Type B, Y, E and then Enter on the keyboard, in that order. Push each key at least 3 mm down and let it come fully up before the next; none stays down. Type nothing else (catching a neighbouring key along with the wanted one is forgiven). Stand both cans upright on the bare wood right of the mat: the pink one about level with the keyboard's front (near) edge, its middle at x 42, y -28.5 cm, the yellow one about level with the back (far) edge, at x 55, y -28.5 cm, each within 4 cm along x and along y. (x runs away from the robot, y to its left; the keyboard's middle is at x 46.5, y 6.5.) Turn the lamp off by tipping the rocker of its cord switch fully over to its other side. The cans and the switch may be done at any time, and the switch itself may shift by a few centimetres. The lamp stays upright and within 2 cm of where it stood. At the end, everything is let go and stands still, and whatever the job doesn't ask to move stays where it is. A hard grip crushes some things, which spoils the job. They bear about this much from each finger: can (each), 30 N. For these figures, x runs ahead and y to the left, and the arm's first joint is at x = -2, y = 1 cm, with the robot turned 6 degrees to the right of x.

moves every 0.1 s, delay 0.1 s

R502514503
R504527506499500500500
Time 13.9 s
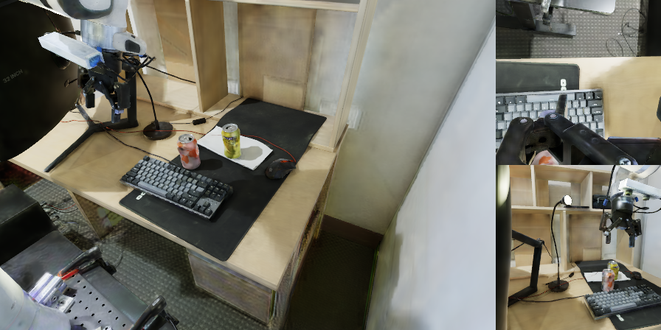C539 R407589402473595484415484550089e395485304

R506541509
R508549511498499501500
R508549511
R508549512498498501500
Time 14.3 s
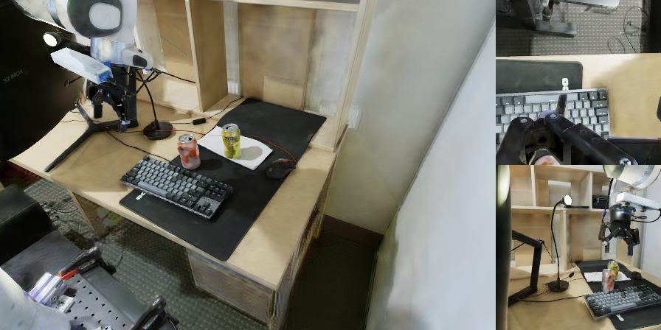C539 R408601404472594482415484551089e398486311

R509548512
R509546512498498500500
R509546513
R510546514
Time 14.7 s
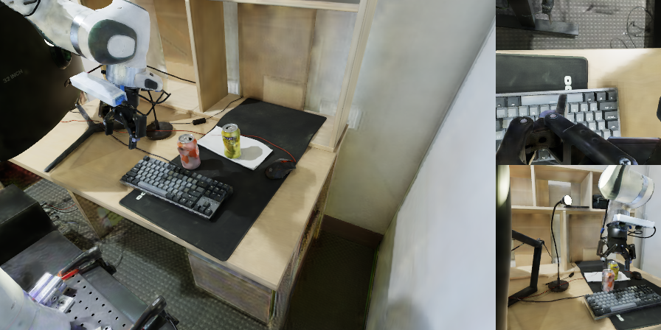C539 R410615407471594480415485551089e402489321

R510545515498498500500
R510546514
R509547514
R509545513498498500500
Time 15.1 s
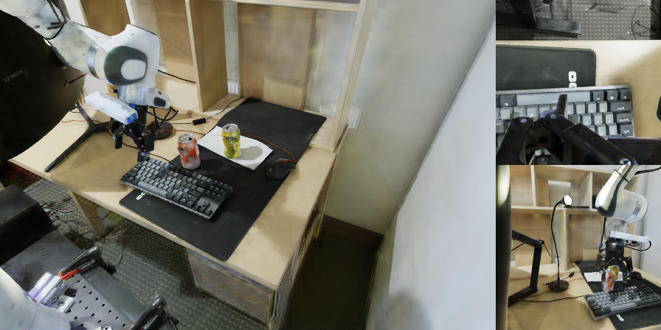C539 R411626409471593479415485551089e405492330

R508533511
R507528510
R506523509
R506521507
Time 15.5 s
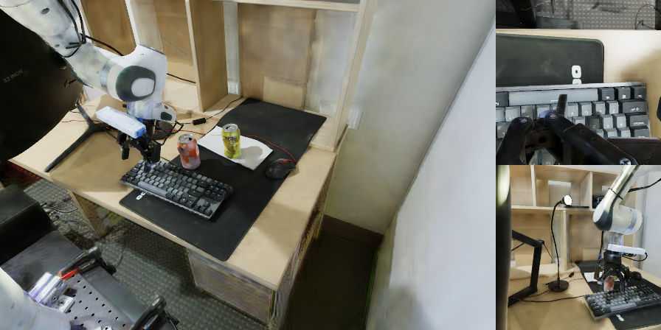C539 R412638411470593476415486551089e409498338

R506519506
R505517505
R505514505
R505512505
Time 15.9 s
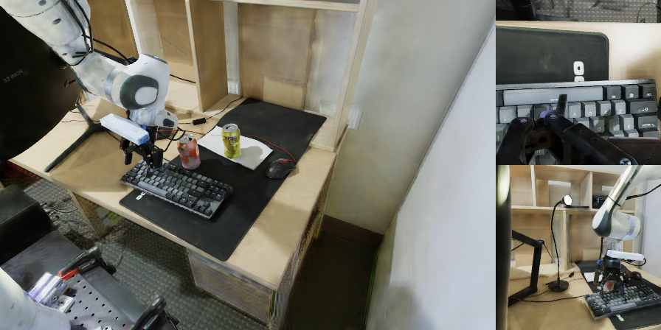C539 R413643411470592476415486551089e410500341

R505511505
R505511505
R505510505
R505508504
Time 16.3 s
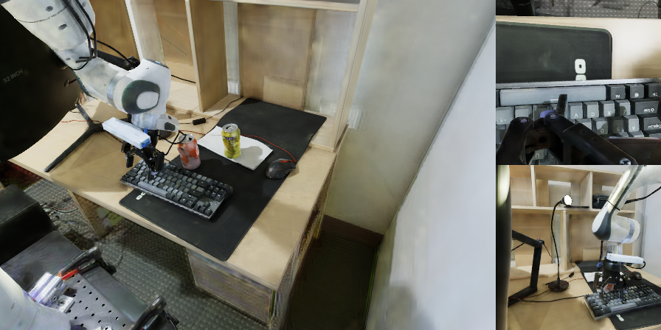C539 R413646411470593476415486551089e411501343

R505505504
R504503504
R504501504
R504501504
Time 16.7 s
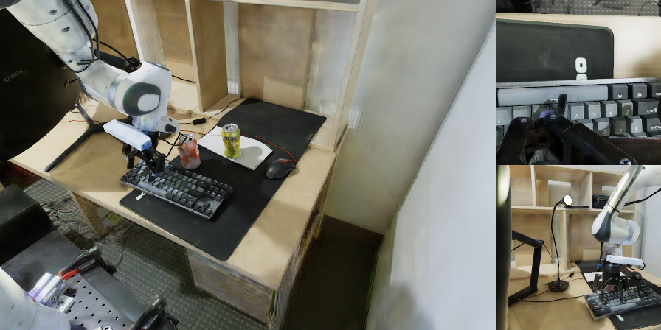C539 R413647411470592476415486551089e411502344

R504501503
R503501502
R502501501
hold
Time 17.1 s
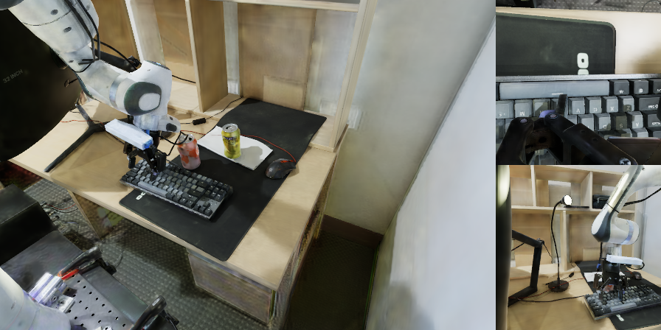C539 R414647412471593477415486550089e411502344

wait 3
R500502499
R501505499
R501507499
R501509499
R500510499
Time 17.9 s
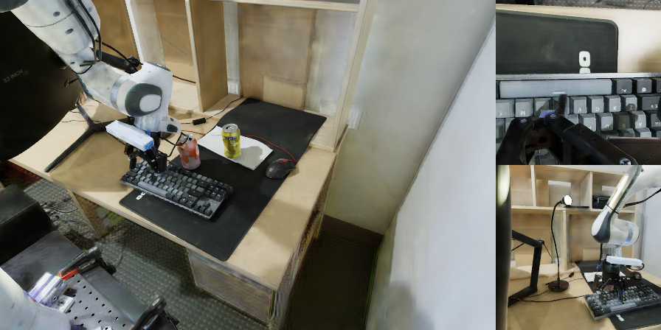C539 R414649412471593477414486550089e412503345

R500508500
R500508500
R500508501
R500507501
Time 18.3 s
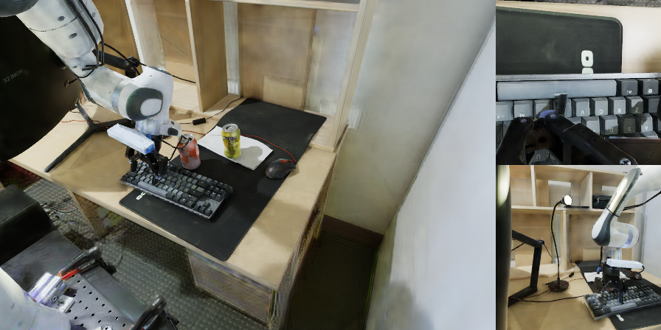C539 R414651412471593476414486550089e412504346

R499509500
R500500500
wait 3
R500488500
R500476500
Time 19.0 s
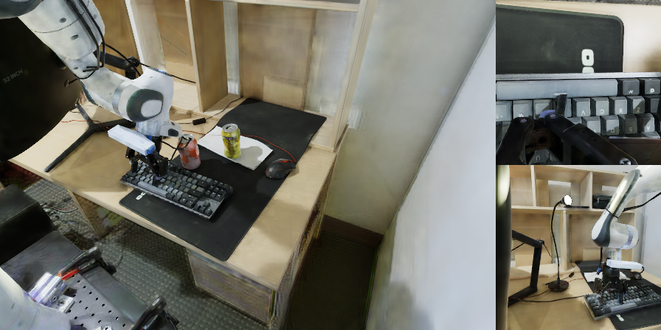C539 R414652412471593477414486550089e412504347

R505476507
R508478510
R511483511
R510488510
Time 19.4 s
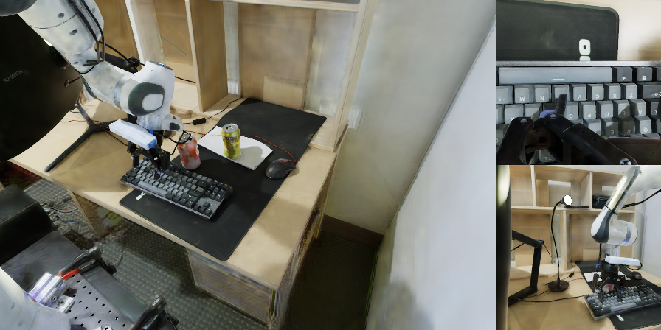C539 R417647417472594478414486549089e412504346

R508493508
R506496507
R505498505497500501500
R503499503497500501500
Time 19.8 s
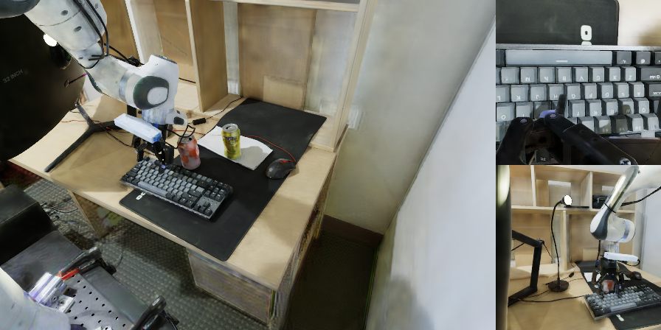C539 R419646420473594479414486549089e413505347

R501501500497501501500
R499504498497501502500
R499506497497501502500
R499504497
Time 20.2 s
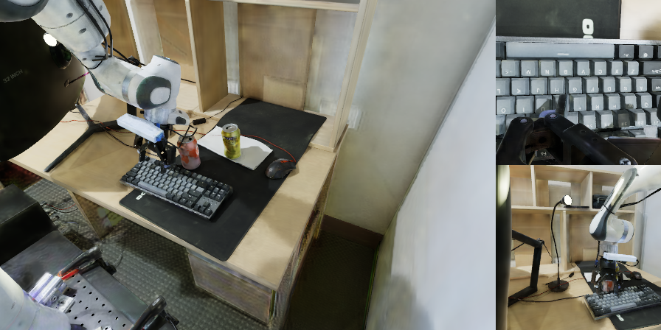C539 R420647421473594478414486549089e413506348

R499502498
R499499498
R499497498
R499497498
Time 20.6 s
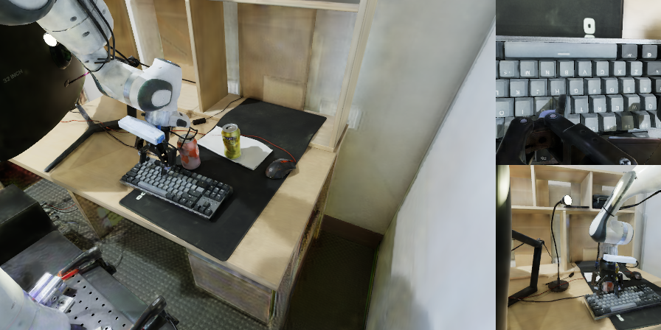C539 R420648421472593477414486549089e414507349

R498497498
R498497497
R499498498
R499498499
hold
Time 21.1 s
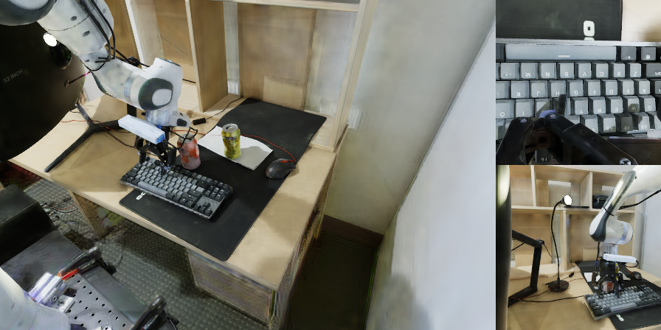C539 R420648420471593476414486549089e414507349

hold
hold
R498500500
hold
hold
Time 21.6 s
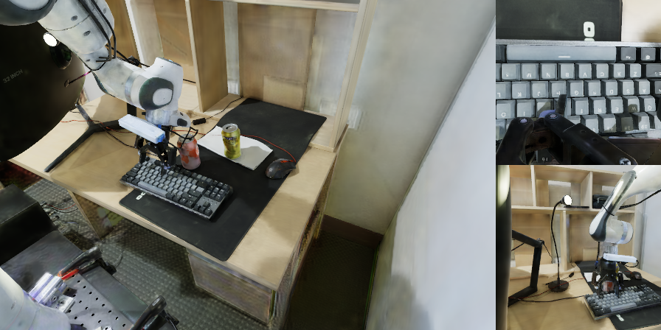C539 R420648420471593476414486550089e414507349

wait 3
R500503501
R501506502
R501507502
R501510503
R501511503
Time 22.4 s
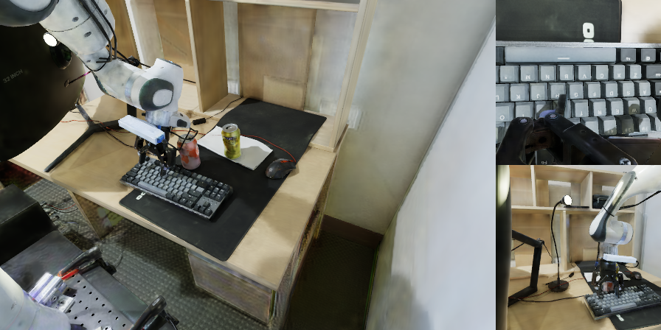C539 R419649419471592475415486550089e414507349

R502510504
R502511505
R503512506
R503512506
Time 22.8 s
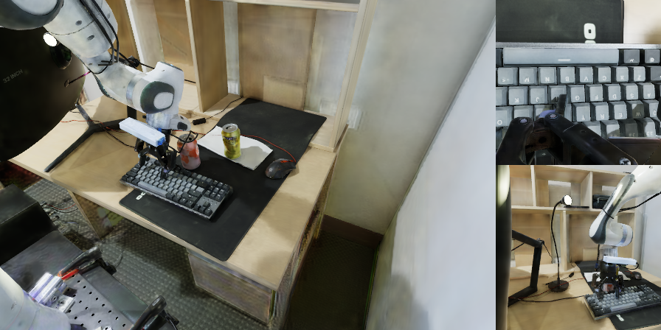C539 R419651419470592475415486550089e415508350

R503513506
R503515506
R503515506
R500500500500500500500
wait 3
R500488500
R500476500
R489476507
R480478512
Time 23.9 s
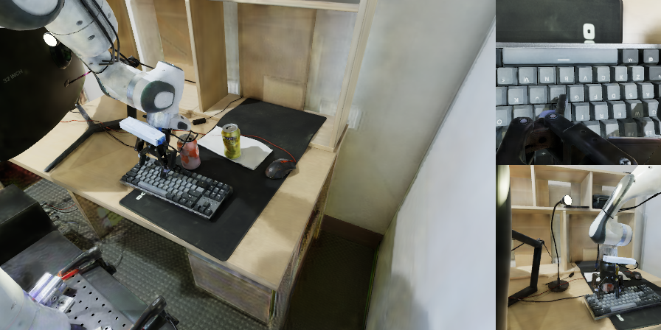C539 R419648420470592474415486551089e414508350

R477484513
R476492512
R479496511
R482498510
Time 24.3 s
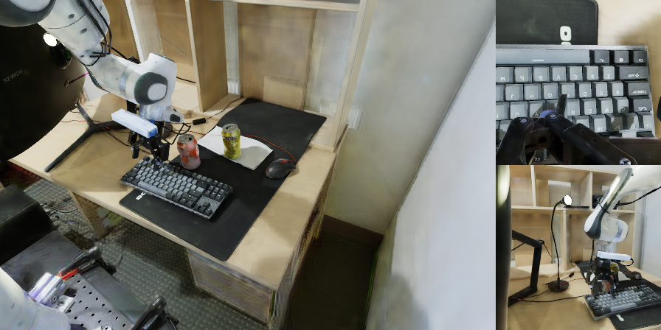C539 R413645423470592475415486550089e413507350

R485500510
R488501509
R490502509
R492502507
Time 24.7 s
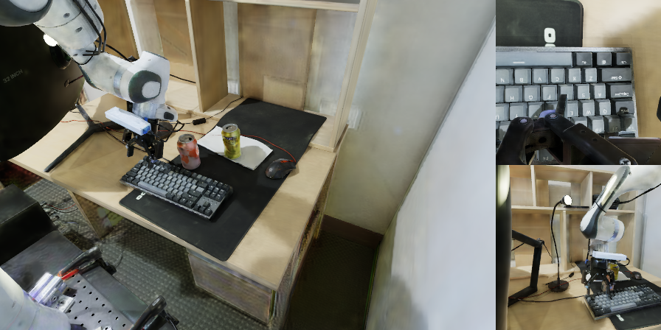C539 R408645425470592474415487550089e411507350

R495505506
R497508505
R498510504
R498509505
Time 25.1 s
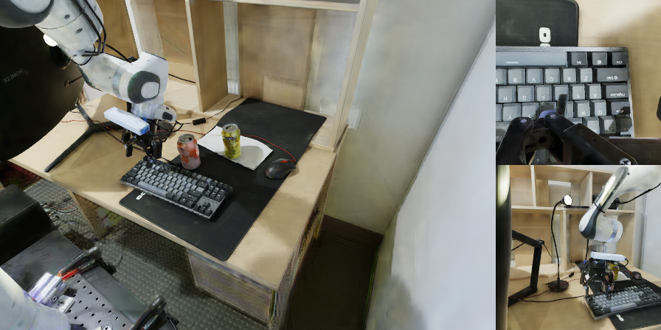C539 R407646425470592474415487550089e411508351

R498507505
R499505506
R499503506
R499502506
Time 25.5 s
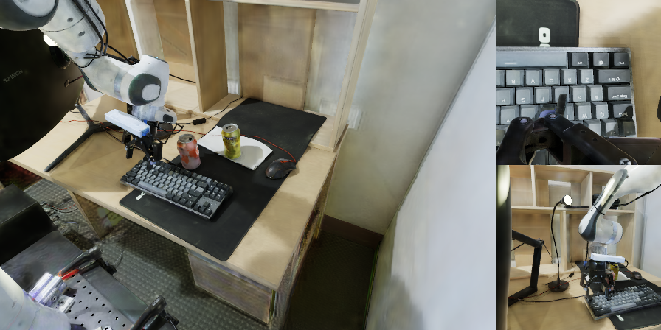C539 R407647425470592473415487550089e411509352

R499502506
R499502505
R499503504
R500503502
R501502501
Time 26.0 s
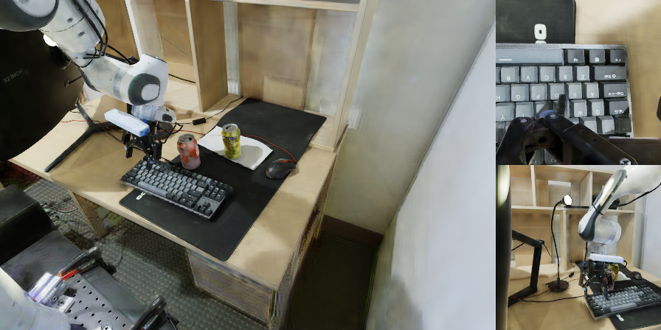C539 R406648426470592474415486550089e411509352

hold
hold
hold
hold
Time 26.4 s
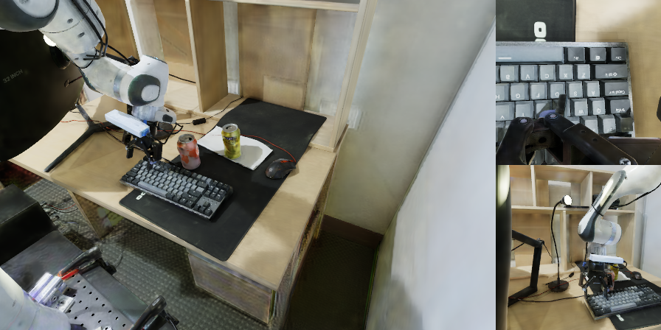C539 R407648427470592475415487551089e411509353

hold
R500502500
R500505500
R500506501
R500509500
R500510500
R500509500
R500510501
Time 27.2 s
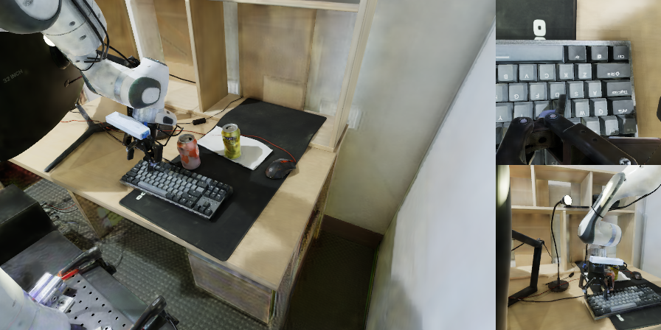C539 R407650427470592475415487551089e411510353

R501510501
R501509501
R500512501
R501515501
R500500500
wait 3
R500488500
R500476500
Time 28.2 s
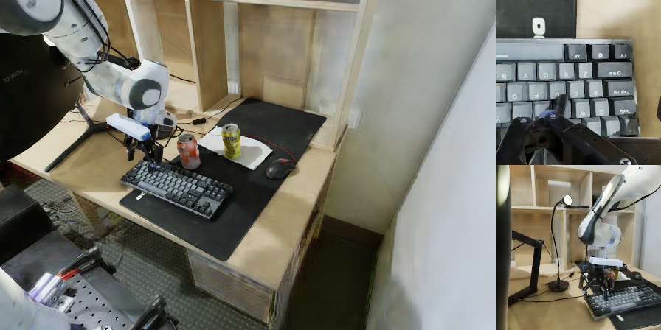C539 R407651427470592475415487551089e411511354

R512476490
R524478479
R534483468
R529488468
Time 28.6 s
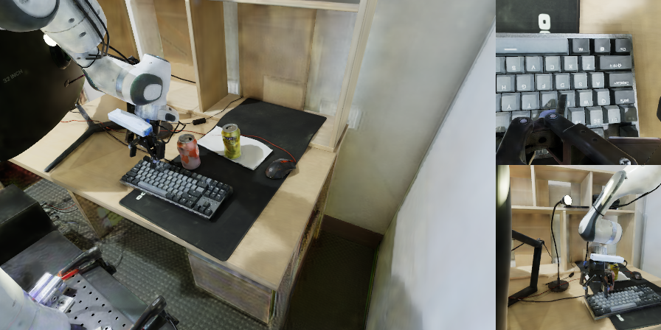C539 R412647427471593476415487551089e412509352

R530491464
R530491463
R533491460
R526490466
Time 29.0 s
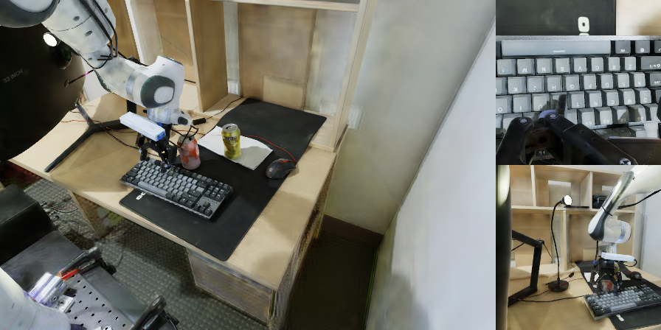C539 R423647420470592476416486552089e415507349

R528490465
R529491464
R533492461
R527492465
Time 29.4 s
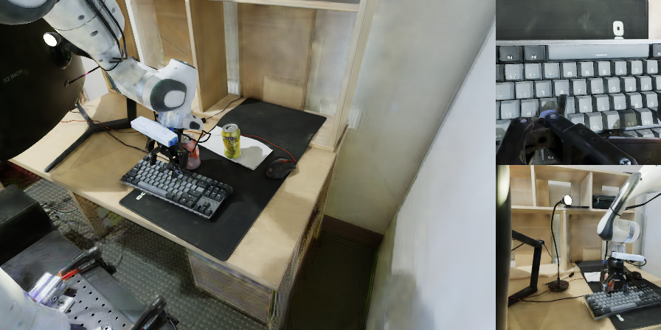C539 R432647414470592476416486552089e417506347

R526492467
R522492469
R520492471498498500500
R518492472
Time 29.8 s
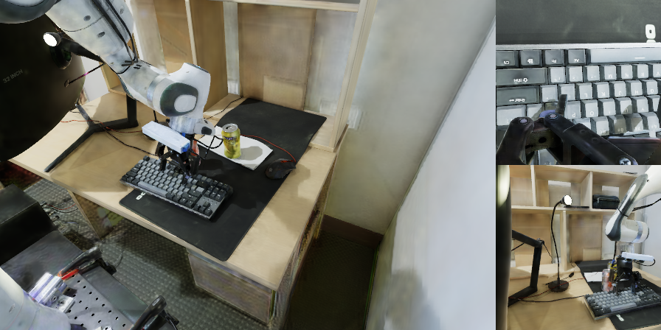C539 R440648408469592477416486553089e420506345

R515492474498497500500
R512492476498497500500
R509492479498497500500
R507491480498497500500
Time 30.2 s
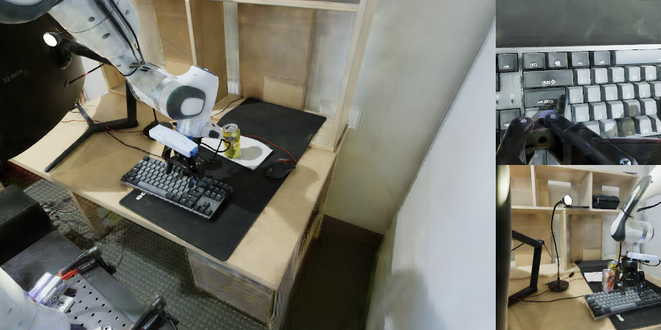C539 R445648405469592477417486553089e421505344

R504494482499497500500
R502497484499497500500
R500500485499497500500
R500499487499497500500
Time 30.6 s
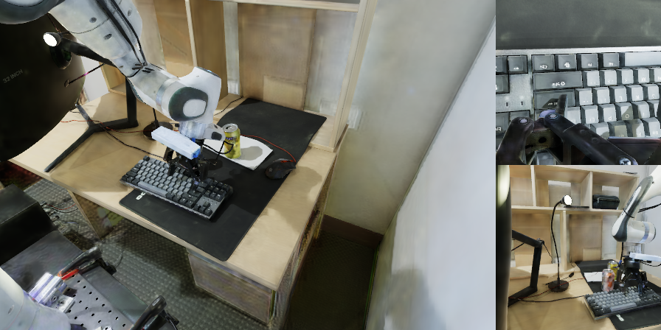C539 R446649404469592476416486553089e421505344

R500498489
R501498490
R501497490
R501497490
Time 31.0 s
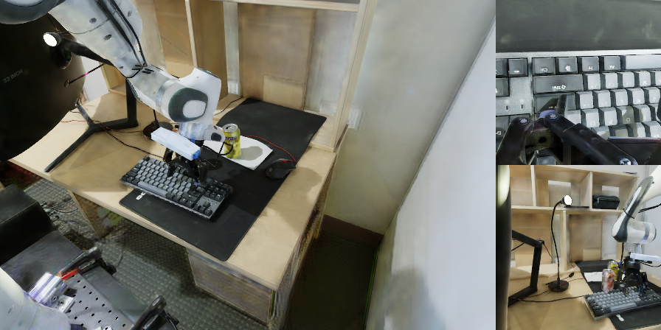C539 R446649403469592476416486553089e422505344

R501497491
R500496494
R499496497
R498496499
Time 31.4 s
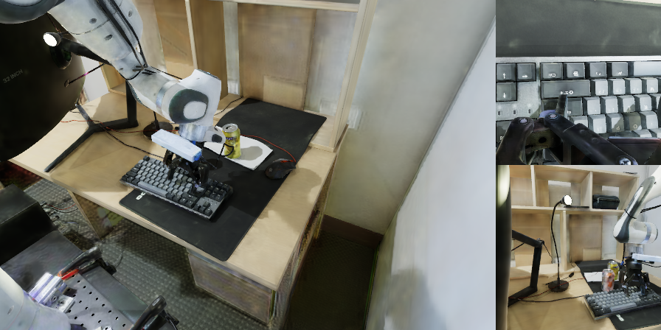C539 R447649401470592475415486551089e422505343

R499498500
R499499501
hold
hold
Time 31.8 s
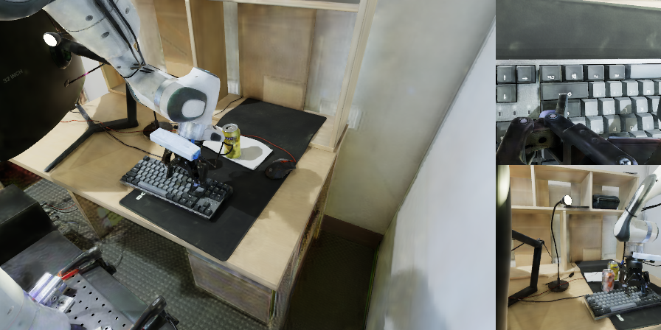C539 R446648401470592475415486551089e421504342

R501502501
R501502501
R501502501
R501502501
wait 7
R501504502
R501506503
R502507504
R502508504
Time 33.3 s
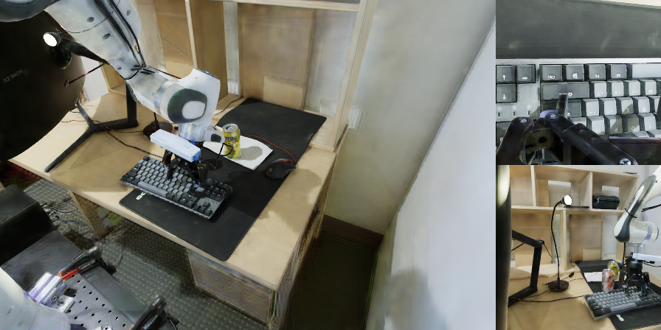C539 R446649400470592475415486551089e422505343

R502509504
R501508504
R501508504
R501509504
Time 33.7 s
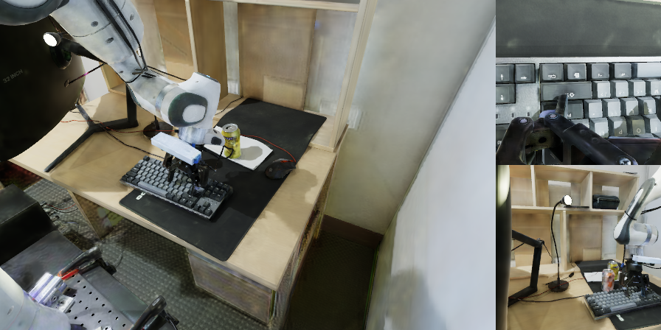C539 R446651400470592475415487551089e422505343

R500500500
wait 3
R500486501
R500473501
R501453507503500497500
R500436510505500494500
R499427518507499490500
